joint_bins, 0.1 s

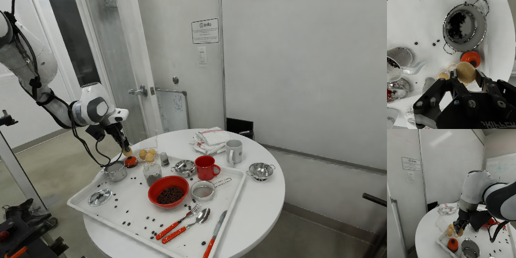R joints 31 47 -8 -102 -1 159 40, 633 263 130, 18 -2 -98, 23 97 2, 40. Camera 137 -514 610, 73 52 -44, 53 -84 -11

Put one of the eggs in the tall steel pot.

140 128 119 121 127 136 136 0
